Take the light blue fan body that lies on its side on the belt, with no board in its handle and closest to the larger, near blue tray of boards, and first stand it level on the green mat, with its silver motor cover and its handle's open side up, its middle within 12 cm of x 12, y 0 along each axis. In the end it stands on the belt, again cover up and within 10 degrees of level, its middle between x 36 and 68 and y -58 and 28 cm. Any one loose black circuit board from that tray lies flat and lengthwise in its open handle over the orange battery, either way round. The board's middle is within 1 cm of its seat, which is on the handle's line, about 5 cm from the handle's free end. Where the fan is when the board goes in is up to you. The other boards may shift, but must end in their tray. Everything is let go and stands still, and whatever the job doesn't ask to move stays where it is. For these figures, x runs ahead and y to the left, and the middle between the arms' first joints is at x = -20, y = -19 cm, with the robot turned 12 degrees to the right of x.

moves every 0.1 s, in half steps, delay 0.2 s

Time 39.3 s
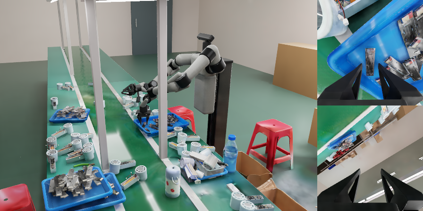C520 R431659748412509454534444424054e532623825 L474708708501600500599499487041e538614665

hold
L500502500
L500506500
L502508500
L502508500
L500504500
L500504500
L500502500500500500460
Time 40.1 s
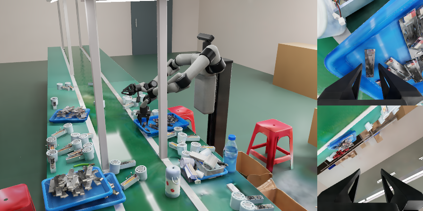C520 R431659748412509454534444424054e532623825 L474709708501600500599499486041e538615665

L500502500500500500460
L502502500500500500473
L502502500500500500479
L502502500500500500479
L502502500500500500479
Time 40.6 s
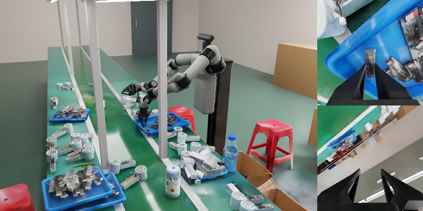C520 R431659748412509454534444424054e532623825 L474710708500600500599500486021e538614664

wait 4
L502472500
L502444498
L514416474
L519402447
L530426427498504500490
L531452423500512498490
L535468432501516496490
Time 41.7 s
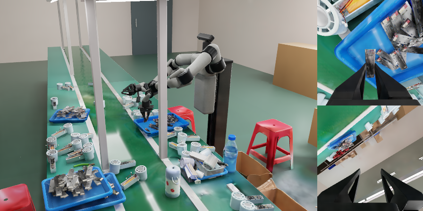C520 R431659748412509454534444424054e532623825 L479696705500600501599501483021e542606657

L535478432501520496490
L535482434504526497490
L525490448500518498490
L524492440500518500490
L528490443504528499490
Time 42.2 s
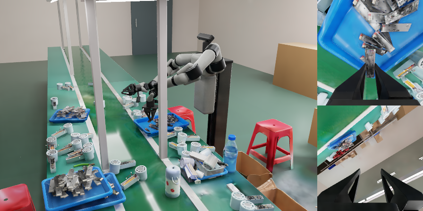C520 R431659748412509454534444424054e532623825 L488692690503600504594498466021e552596646

L521490447500520500490
L518492441500518500490
L524490442504528499490
L519490449502520500490
L520492439498516500490
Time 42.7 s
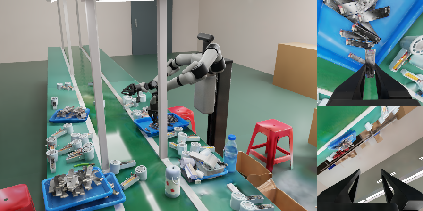C520 R431659748412509454534444424054e532623825 L496692681507599507584498446022e559593640

L526490442502526502490
L519490449502520502490
L520492441500518500490
L522490444502524500490
L518490453502520500490
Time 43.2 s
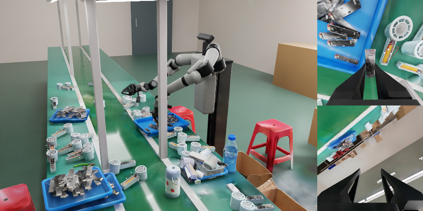C520 R431659748412509454534444424054e532623825 L503692669510599508574498432022e565590637

L514496456500514502490
L512498470502514502490
L514500470500512500490
L510502472500510500490e511508492
L502498484500506502490e509506493
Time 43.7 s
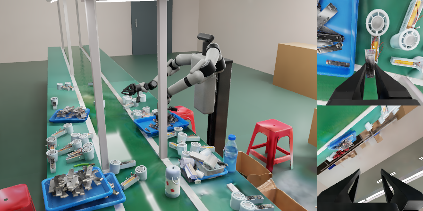C520 R431659748412509454534444424054e532623825 L510693660513599508559499420022e568590636

L501504494
L502506500
L500506500
L500506500
L500504498
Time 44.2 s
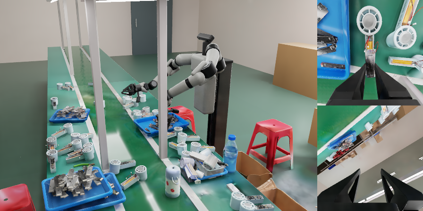C520 R431659748412509454534444424054e532623825 L512695657514599508557499418022e570591635

L500504500
L500504500
L498502498
L495498497
L493496497
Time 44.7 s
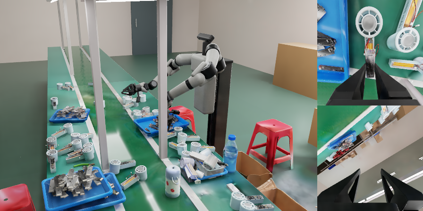C520 R431659748412509454534444424054e532623825 L513697658514599508557499418022e570592635

L493496497
L493496497
L495496497
L496496499
L498496498
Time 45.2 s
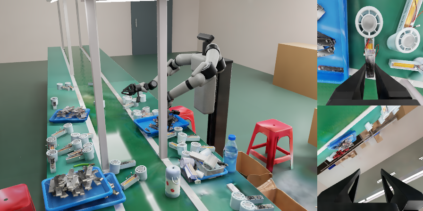C520 R431659748412509454534444424054e532623825 L513697658513599508557499418022e570592635

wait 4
L505512503
L509522507
L509522509
L514524510
L509520509
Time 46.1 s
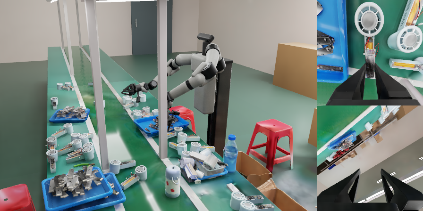C520 R431659748412509454534444424054e532623825 L513698658512599507557499418022e570593634

L507516507
L507514509
L505514509
L505512509
L508512511
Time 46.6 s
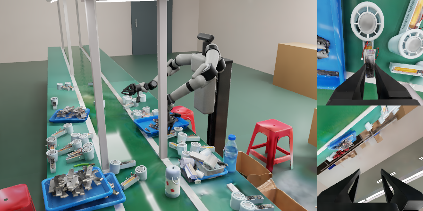C520 R431659748412509454534444424054e532623825 L515702658512599507558499418022e570595634

L508510511
L508508511
L505506507
L503504506
L503504506
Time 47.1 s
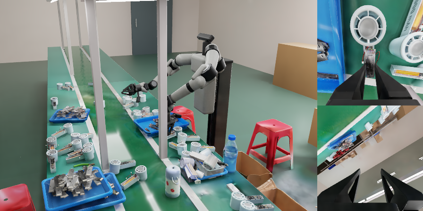C520 R431659748412509454534444424054e532623825 L516703659513599507557499418022e570595634

L503504504
L503504506
L503504504
L501502504
hold
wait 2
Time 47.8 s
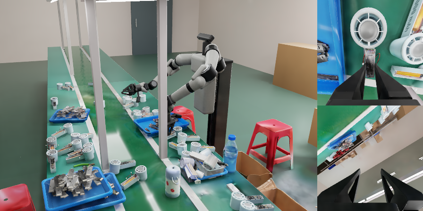C520 R431659748412509454534444424054e532623825 L516704660513599508557499418022e570596634

hold
L500498502
L503498504
L505500507
L507502505
L504502501
hold
L501500496
L501500496
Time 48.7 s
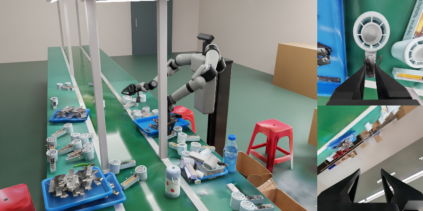C520 R431659748412509454534444424054e532623825 L517704662513599508557499418022e570596634

hold
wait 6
L500500500500500500540
L500500500500500500540
L500500500500500500540
L500500500500500500533
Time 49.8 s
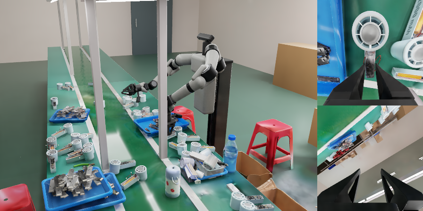C520 R431659748412509454534444424054e532623825 L517704661513599508557499418036e570596634

L500500500500500500519
L500500500500500500510
hold
hold
hold
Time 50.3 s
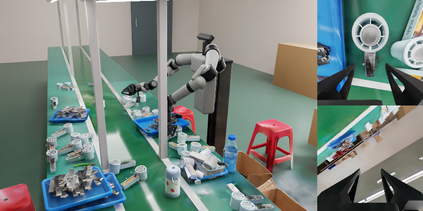C520 R431659748412509454534444424054e532623825 L517704661513599508557499418078e570596634

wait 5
L518498514
L536496525
L545496530498502502494
L531494518495500507494
L516494510497500507500
L513498508497500507500
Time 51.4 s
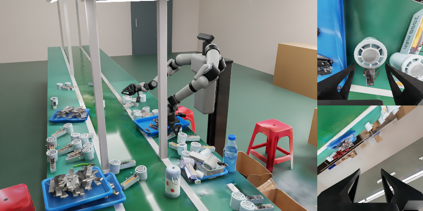C520 R431659748412509454534444424054e532623825 L525705667513599507556499417075e574594633

L512498510495500509500
L518498512495500509500
L507498507497500507500
L504498501497500507500
L503496504495502507500
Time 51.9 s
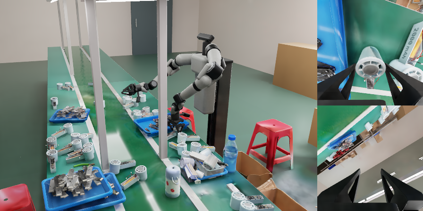C520 R431659748412509454534444424054e532623825 L529705670508600504556499417073e577592633

L509498507497502505500
L505498503497500505500
L504498501497500505500
L507498503497500505500
L503498504
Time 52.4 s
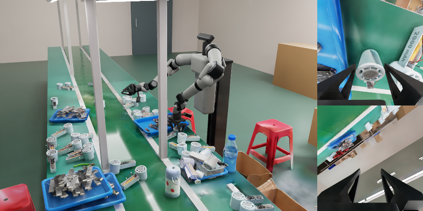C520 R431659748412509454534444424054e532623825 L532705671503600501556499417073e579592632

L500498500498500502460
L495498497498500502460
L498498498498500502460
L498498498500500502460
L498498498500500500460
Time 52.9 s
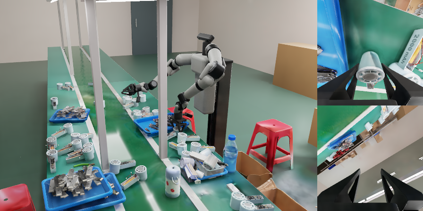C520 R431659748412509454534444424054e532623825 L533706672501600500556499417056e580591632

L498498498500500500460
L496496499
hold
hold
hold
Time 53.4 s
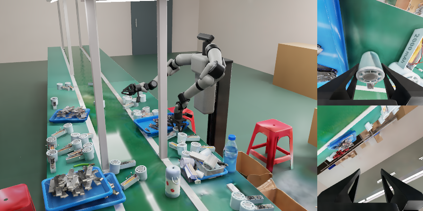C520 R431659748412509454534444424054e532623825 L532705672500600500556500417056e580591632

hold
L500488502
L500476502
L500468500
L502466498
L501480496
L502492498
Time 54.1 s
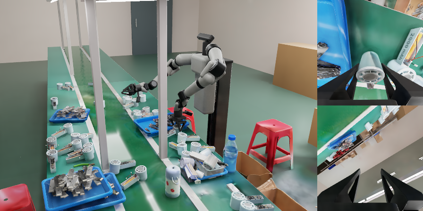C520 R431659748412509454534444424054e532623825 L532701672500600500556500417056e582588632

hold
hold
L480472489
L456444478
L430442465
L430458460
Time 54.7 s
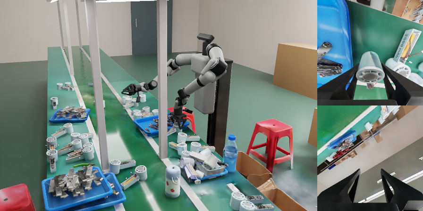C520 R431659748412509454534444424054e532623825 L533698672502600501556500417056e583586632

L449478471
L443486480
L434494475500498500490
L429500472
L436506475
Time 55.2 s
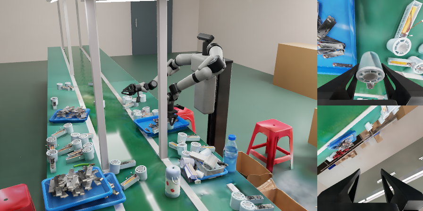C520 R431659748412509454534444424054e532623825 L515688663500600500556500417056e578584634

L438508477500500500490
L434506477
L434506477500498500490
L434506477
L434506477
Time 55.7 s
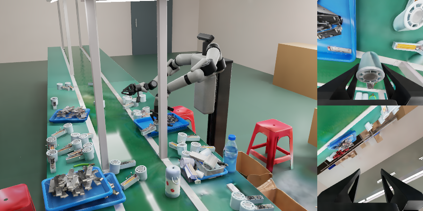C520 R431659748412509454534444424054e532623825 L498687654499600499558499419056e568589636

L434508477502500500490
L432510477
L436510479500498498490
L439524482
L439536486
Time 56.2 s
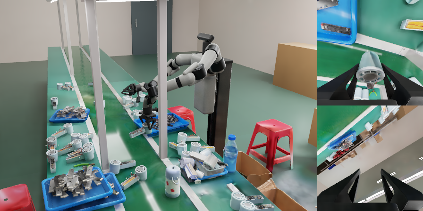C520 R431659748412509454534444424054e532623825 L481687646499600499560500420056e556596642

L459538498
L478548513
L482550513
L486550512
L498538514
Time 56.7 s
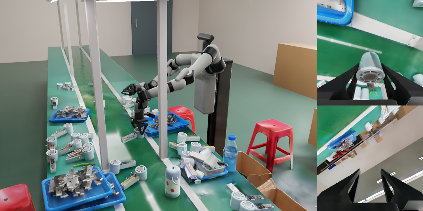C520 R431659748412509454534444424054e532623825 L470693639499600497560498420056e542605652

L504536514
L497528508
L493524507
L498526512
L500526512
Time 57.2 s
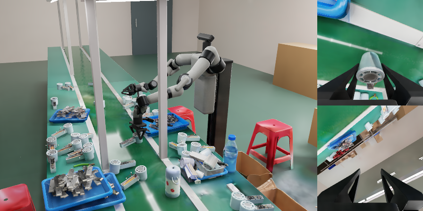C520 R431659748412509454534444424054e532623825 L468700639499600498561499421056e539615656

L499518508
L497514510
L496514513
L494512513
L495514511
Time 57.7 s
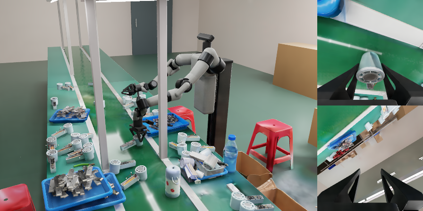C520 R431659748412509454534444424054e532623825 L469705639501600497560497420056e538621658

L497510510
L497506510
L495502511
L497504510
L499504508
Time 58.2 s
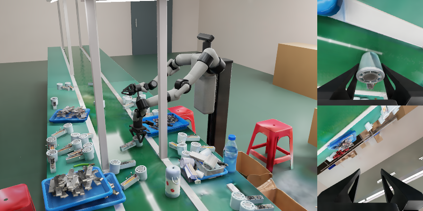C520 R431659748412509454534444424054e532623825 L468706639500600497560498420056e537622661

L499504508e505502493
L499502504e505500493
L499502504e505500491
Le507500489
Le507500489
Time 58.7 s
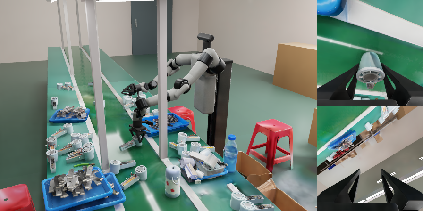C520 R431659748412509454534444424054e532623825 L468706640500600498560498420056e537622662

Le508500489
Le508500487
Le508500487
Le508500487
L500500498502500500524
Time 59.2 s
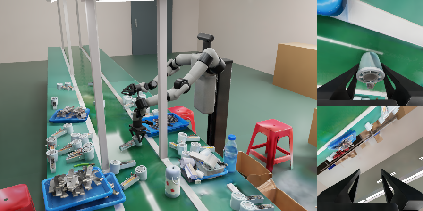C520 R431659748412509454534444424054e532623825 L468706640500600498560499420056e536622662

L500500498502498500524
L500502498500500500523
L500500500500500500506
hold
hold
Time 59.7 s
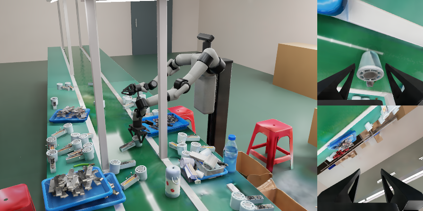C520 R431659748412509454534444424054e532623825 L467706640499600499560499420078e536621662

hold
L500476500
L500452500
L493426495
L485402480495498505500
L481396479495500505500
L490402487
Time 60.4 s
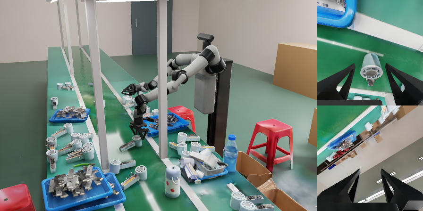C520 R431659748412509454534444424054e532623825 L469699642501600500560499420078e533607663

L495440493
L499478492e505492493
L503498492
L509504491
L507504491
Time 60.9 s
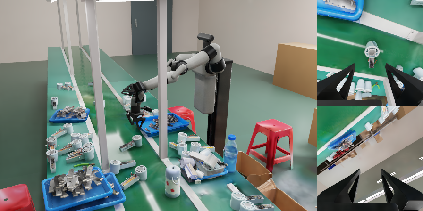C520 R431659748412509454534444424054e532623825 L465683640498600499559500419078e532595664

L505502493
L501500494
hold
L502502498
hold
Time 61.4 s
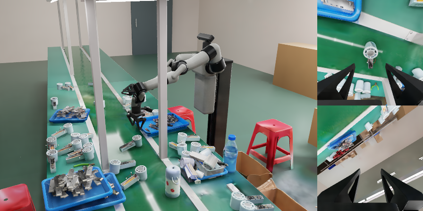C520 R431659748412509454534444424054e532623825 L466683640499600499560500420078e532595664

hold
hold
hold
hold
hold
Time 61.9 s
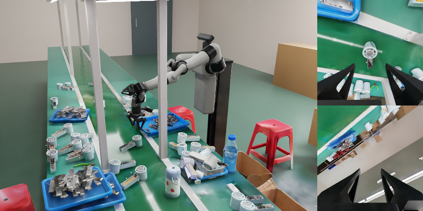C520 R431659748412509454534444424054e532623825 L467683639499600499560499420078e532595664

hold
hold
hold
hold
hold
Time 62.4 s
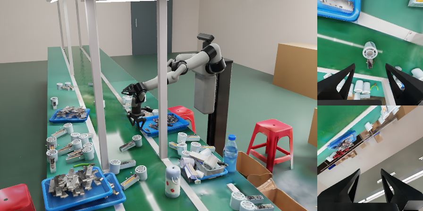C520 R431659748412509454534444424054e532623825 L467683639499600499560499420078e532595664

hold
hold
hold
hold
hold
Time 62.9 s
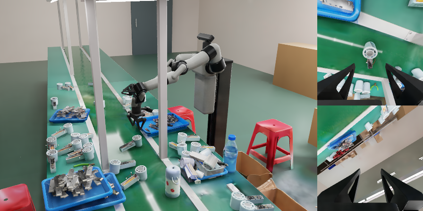C520 R431659748412509454534444424054e532623825 L467683639499600499560499420078e532595664

done
